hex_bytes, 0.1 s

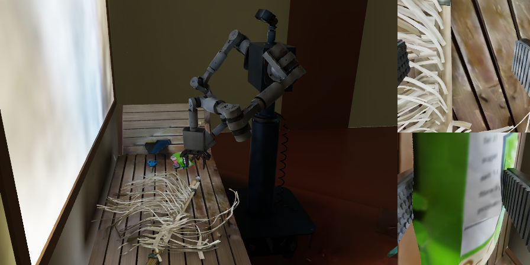R -78 843 1874, -76 57 -31, -55 -82 -15, 53. L -14 710 1486, 4 99 17, 97 0 -24, 71. Camera 909, 0 34 94, 100 0 0

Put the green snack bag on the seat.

7DA7CC8338008008005D980080080080080080020D
